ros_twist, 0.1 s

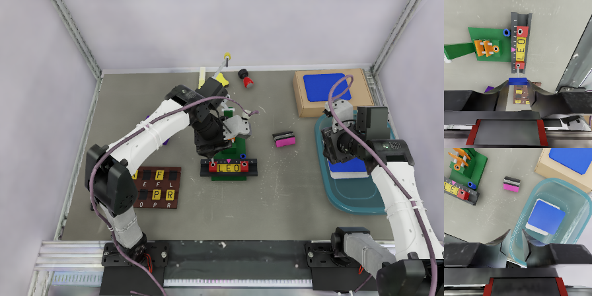R 256 -271 192, 60 26 -76, 42 -91 2, 30. L 279 73 169, 2 -33 -94, -100 -7 0, 43. Camera -167 8 959, 49 4 -87, 1 -100 -4

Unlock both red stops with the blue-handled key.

right_twist: {linear: {x: 0.000, y: 0.000, z: 0.000}, angular: {x: 0.03, y: 0.00, z: 0.00}}
right_gripper: {position: 0.031}
left_twist: {linear: {x: 0.000, y: 0.000, z: 0.000}, angular: {x: 0.00, y: 0.00, z: 0.00}}
left_gripper: {position: 0.033}
